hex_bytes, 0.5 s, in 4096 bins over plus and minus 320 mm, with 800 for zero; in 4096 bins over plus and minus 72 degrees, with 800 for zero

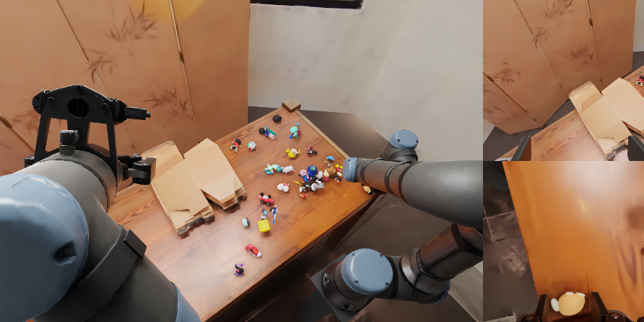R 505 1008 557, -1 100 0, -39 0 92, 45. L -213 368 258, -27 68 68, 96 28 11, 87. Camera 1033, 0 83 56, 100 0 0

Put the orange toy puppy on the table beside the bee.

7FC8097F78017FC800FFF800800800800800800005
